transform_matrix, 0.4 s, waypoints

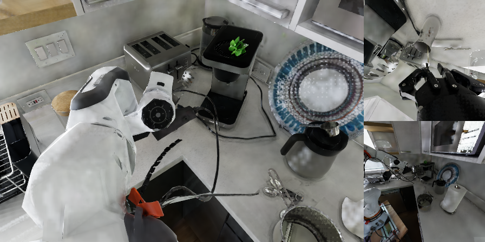R 637 255 234, 70 41 -58, -67 66 -34, 35. Camera 92 -54 802, 62 23 -75, 35 -94 0
matrix: -0.242 -0.672 0.700 0.637 -0.633 0.656 0.411 0.255 -0.736 -0.344 -0.584 0.234; gripper: 0.035

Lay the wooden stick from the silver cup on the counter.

matrix: -0.366 -0.580 0.727 0.682 -0.653 0.717 0.243 0.274 -0.662 -0.386 -0.642 0.199; gripper: 0.036
